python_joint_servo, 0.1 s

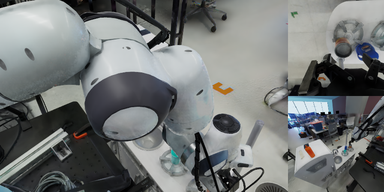R joints -20 73 5 -88 -16 171 -5, 641 -150 131, 17 -1 -98, -3 100 -2, 88. Camera 190 -365 924, 40 62 -67, 84 -54 0
arm.servo_j([-0.346, 1.273, 0.082, -1.538, -0.277, 2.984, -0.085])
arm.gripper.move(0.088)

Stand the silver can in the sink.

arm.servo_j([-0.370, 1.316, 0.103, -1.505, -0.275, 3.019, -0.101])
